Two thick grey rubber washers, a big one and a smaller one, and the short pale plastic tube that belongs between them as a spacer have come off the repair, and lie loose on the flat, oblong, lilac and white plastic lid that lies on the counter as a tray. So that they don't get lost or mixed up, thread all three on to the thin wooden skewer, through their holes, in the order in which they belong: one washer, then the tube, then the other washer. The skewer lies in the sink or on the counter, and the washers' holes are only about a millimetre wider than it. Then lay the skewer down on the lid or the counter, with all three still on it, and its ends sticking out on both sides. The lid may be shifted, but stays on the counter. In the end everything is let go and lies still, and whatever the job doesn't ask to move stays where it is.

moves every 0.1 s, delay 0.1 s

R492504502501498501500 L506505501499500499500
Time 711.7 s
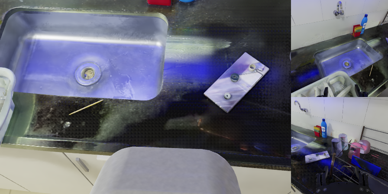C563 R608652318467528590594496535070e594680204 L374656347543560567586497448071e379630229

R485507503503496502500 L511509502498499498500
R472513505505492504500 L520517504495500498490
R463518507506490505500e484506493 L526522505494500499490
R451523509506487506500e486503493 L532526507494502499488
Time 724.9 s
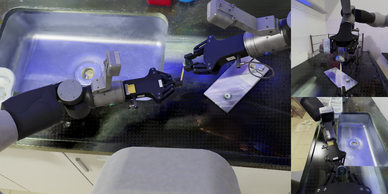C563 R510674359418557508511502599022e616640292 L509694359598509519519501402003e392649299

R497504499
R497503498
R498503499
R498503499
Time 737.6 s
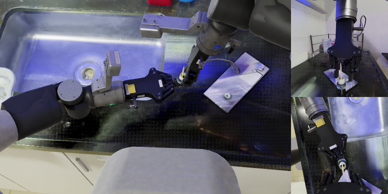C563 R514687357475597504527503596034e590604303 L509694359598509519519501402003e392649299

R548520498503497502514
R552528501503498503510
R545532500501500505506e543534483
R534532498501501507500e539539485
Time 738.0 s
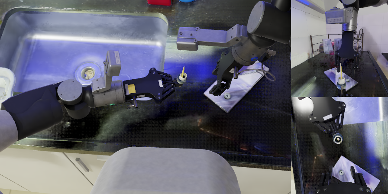C563 R530695357473596508522499597047e601607297 L509694359598509519519501402003e392649299

R517528496500502508500
R508523497500502506500
R503513498499501503500
R503506498e505509499
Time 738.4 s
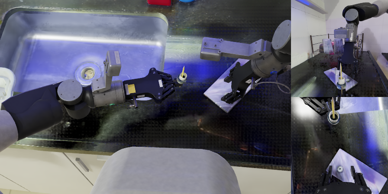C563 R537705356464593509524500597047e610617293 L509694359598509519519501402003e392649299

R501501500e503506499
hold
R502501501
R502501501
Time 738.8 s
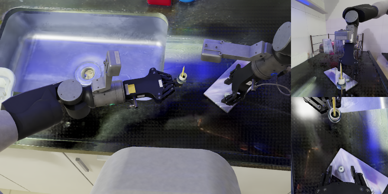C563 R537705356464593509524500597047e611619293 L509694359598509519519501402003e392649299

hold
hold
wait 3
R499506500501500500490
R498511499501500500490
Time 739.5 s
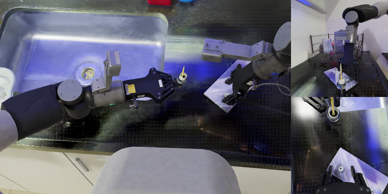C563 R537706357464593509525500597046e611619293 L509694359598509519519501402003e392649299

R498514497500499500486
R498513497499499500491
R499509498499500500478
R499505500500500500481e502508501
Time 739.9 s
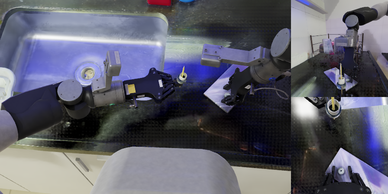C563 R537711356464593509524500597025e611621294 L509694359598509519519501402003e392649299

R499503500500500500475e502507500
R498502499499500501484
R499501499500500500486
R500501499500500500486
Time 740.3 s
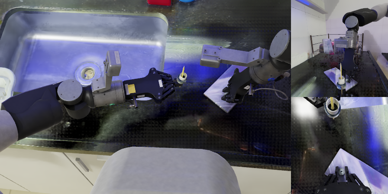C563 R537711357464593510524499597015e612623294 L509694359598509519519501402003e392649299

R499494498500499503486
R499487498500499505490
R494474501503498509490
R488464502504497513490
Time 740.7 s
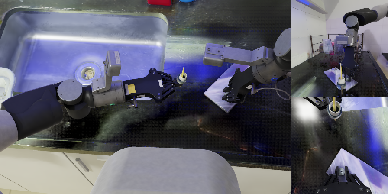C563 R536707356457590509523501597015e614624291 L509694359598509519519501402003e392649299

R481454503504496517490
R476448503504496520490e511512488
R474446505504496521490e508514492
R473449503502496521490
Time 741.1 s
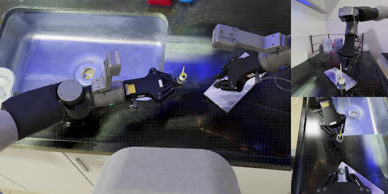C563 R528689357438577510517500599015e617625287 L509694359598509519519501402003e392649299

R474458503501496518490
R476465504501496515490
R479480503501497509490
R481491502501498505490e496507509
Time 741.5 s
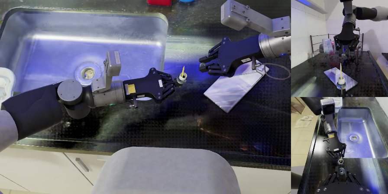C563 R518673358421560508512502599015e617628287 L509694359598509519519501402003e392649299

R488497500e498507506
R495500500
hold
hold
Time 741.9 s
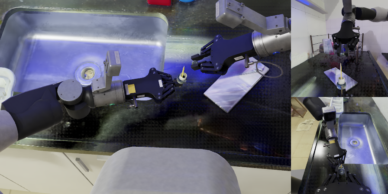C563 R514672358419558507510502599015e617629289 L509694359598509519519501402003e392649299

hold
R498500501
R497500501
R497501500
R496501500
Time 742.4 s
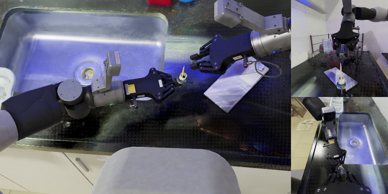C563 R513672358419558507510502599015e616629290 L509694359598509519519501402003e392649299

R497500500
R497500499
R497500500
R496501500
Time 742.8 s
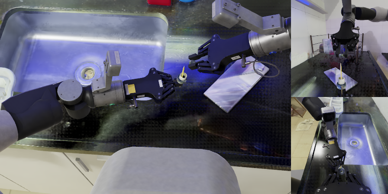C563 R512672359419558507510501599015e616629291 L509694359598509519519501402003e392649299

R496501500
R496501500
R496501500
R496501500
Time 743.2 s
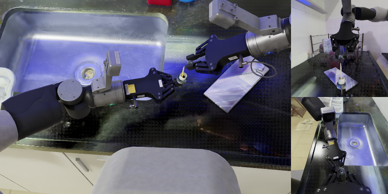C563 R511673359419558507510502599015e615629291 L509694359598509519519501402003e392649299

R496502500
R497501500
R497501500
R497501500
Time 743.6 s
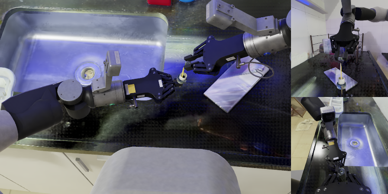C563 R510674359419558507510502599015e615629292 L509694359598509519519501402003e392649299

R497502500
R497501500
R497501499
R497501500
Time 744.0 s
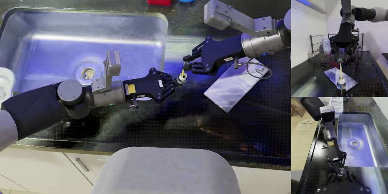C563 R509674359419558507510502599015e615629292 L509694359598509519519501402003e392649299

R498501499
R497501499
R497501500
R497502499500500499490
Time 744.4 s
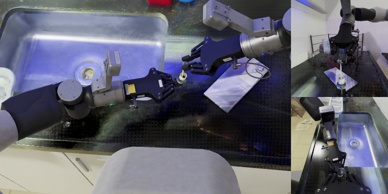C563 R509675359419558507510502599015e614629293 L509694359598509519519501402003e392649299

R497502499
R497502499499500494490
R497501499499500490490
R497500499499499487490 L501498499
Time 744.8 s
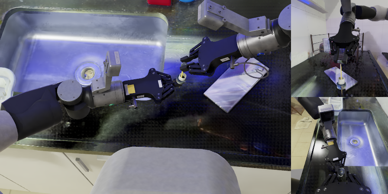C563 R508676359423564507511502599015e612627295 L508694359598509519519500402003e392649299

R498500500499499485490
R498500500500499484490e483487514
R498501500500499484490e482488514
R498501501499500487490
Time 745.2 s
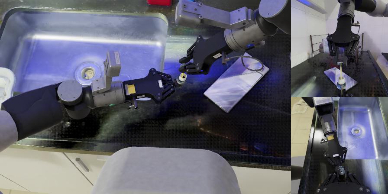C563 R508677359439579505511502599015e606622300 L509694359598509519519500402003e392649299

R498501501500500489490
R498501500500499492490
R499501500500499495490
R499502500500500497490
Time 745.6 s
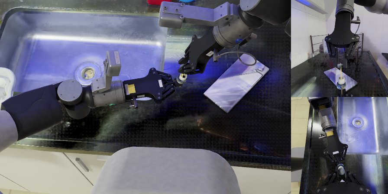C563 R507678359449586504511502599015e601618303 L509694359598508519519501402003e392649299

R500503500500500497490
R500503500500499496490
R500502500500499497490
R500501500
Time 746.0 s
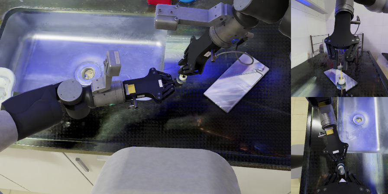C563 R507679359453588503510502599015e599617304 L509694359598508519519501402003e392649299

R501502500500500499490
R501503500
R500504500500500498490
R500504500
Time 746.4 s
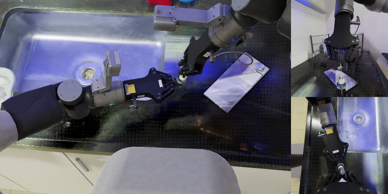C563 R507680359454589503510502599015e599617305 L509694359598508519519501402003e392649299

R500504500
R501504500
R500505500
R500505500
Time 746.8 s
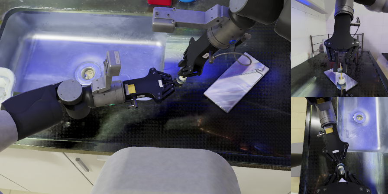C563 R507681359455589503510502599015e598617305 L508694359598508519519501402003e392649299

R500504500
R500503500
hold
hold
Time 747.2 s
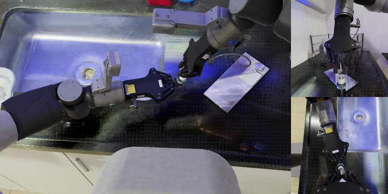C563 R507682359455589503510502599015e598617305 L508694359598509519519501402003e392649299

hold
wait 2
R500500500500500500516
R500500500500500500516
R506500499500501501513
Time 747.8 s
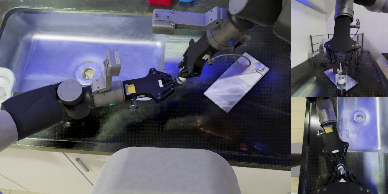C563 R507682359455589503510502599021e599617305 L508694359598509519519501402003e392649299

R513501498
R524499498500502504500
R531495497501503506500
R535492498501504507500 L497501499499501503500
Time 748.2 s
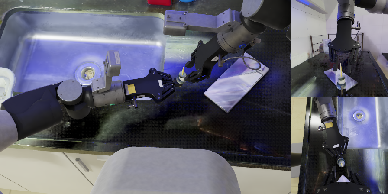C563 R514682358452588504512502599029e604619301 L509694359598509519519501402003e391649299

R534491497501504508500 L494502497499501506500
R527494498501504506500e524517477 L488502496499503511500
R521497498500503504500e517516483 L484503494498504515500
R509499497499501503500 L479503494498506520500
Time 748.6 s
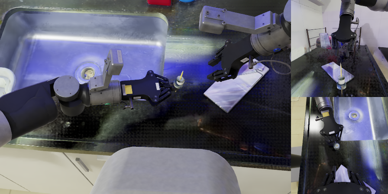C563 R526680357445583508517501599029e614624291 L505696357597521515515500401003e390645297

R503500499 L476504492498508523500
L475502493500507524500
L475502492500505524500
L476502490500504524500
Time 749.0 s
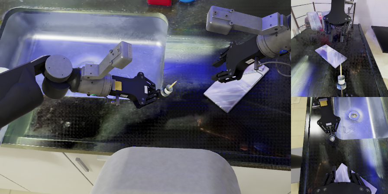C563 R527680357444582508517502598029e616626290 L496700352585552504505500400003e387636294

L476503490500503524500
L476503490500503525500
L476504489500503526500
L477505489501502526500e508483506
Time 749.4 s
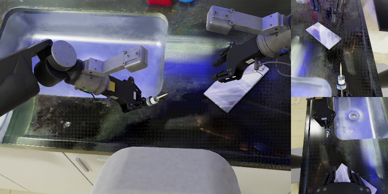C563 R527680357444582508517502598029e616626290 L483703347557582500500500400003e388627294

L477507488501501526500e511483509
L479508488500501525500
L479509489500502526500
L483511491500501522500
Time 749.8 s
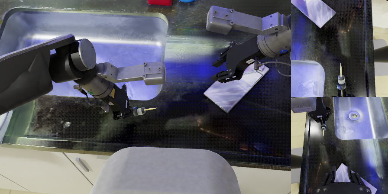C563 R527680357444582508517502598029e616626290 L473708343523597500499500400003e394620298

L487511493500501517500
L492510497500501511500
L496508499500501507500
L498505501501500504500
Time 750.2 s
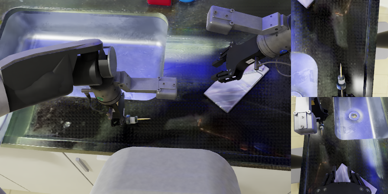C563 R527680357444582508517502598029e616626290 L470711341507600500498500400003e399616303

L499502501
hold
hold
hold
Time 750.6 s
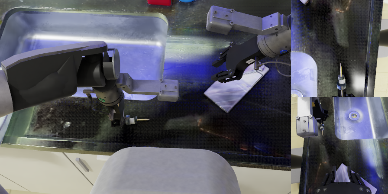C563 R527680357444582508517502598029e616626290 L469712341504600500498501400003e401616304

hold
L501499500500500500514
L501499500500500500510
L500499501500500500519
L500498501500500500512
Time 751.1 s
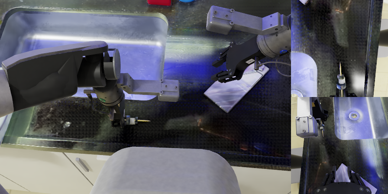C563 R527680357444582508517502598029e616626290 L469712341504600500498500400016e401615304

L500492501500500500508e503488496
L499486501e503483494
L494474503501500498500
L491467501500500496500
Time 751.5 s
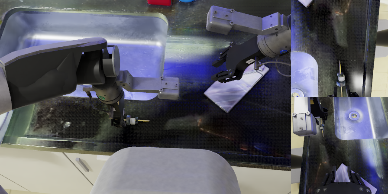C563 R527680357444582508517502598029e616626290 L469707340505600499497499400024e400611300

L486465503501499495500
L483466502501499494500
L485474502501500495500
L488482502501500496500
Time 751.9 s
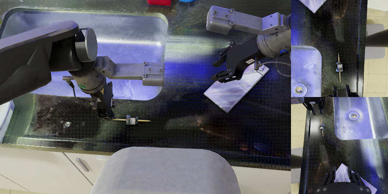C563 R527680357444582508517502598029e616626290 L464695341512599499498500400024e395608293

L493492501
L497497501
hold
hold
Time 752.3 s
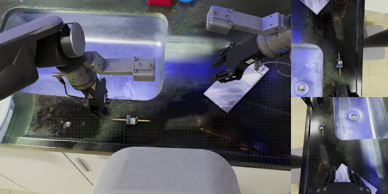C563 R527680357444582508517502598029e616626290 L462692341514599500497500400024e393608289

hold
hold
hold
hold
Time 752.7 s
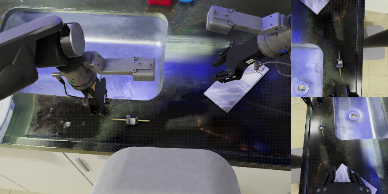C563 R527680357444582508517502598029e616626290 L462692341514599500498500400024e393608289

hold
hold
hold
hold
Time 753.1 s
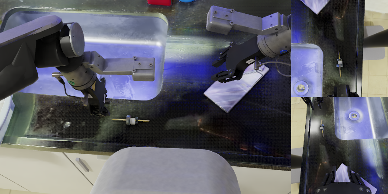C563 R527680357444582508517502598029e616626290 L462692341514599500498500400024e392608289

hold
hold
hold
hold
